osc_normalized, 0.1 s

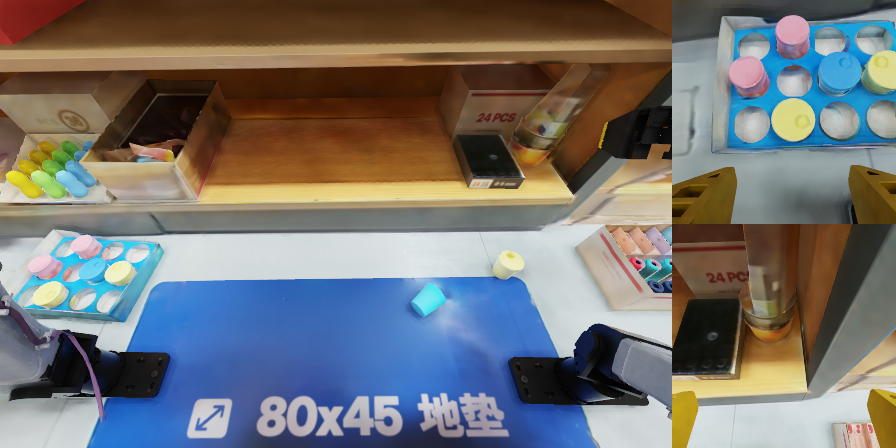R 275 -447 303, 82 -1 -57, -2 -100 0, 93. L 75 558 141, 65 -2 -76, -7 -100 -4, 61. Camera -82 -3 555, 60 2 -80, 1 -100 -1

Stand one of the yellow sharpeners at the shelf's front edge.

[0.000, 0.000, 0.000, 0.000, 0.000, 0.000, -1.00, -0.009, 0.010, -0.018, -0.002, 0.002, -0.006, -0.29]
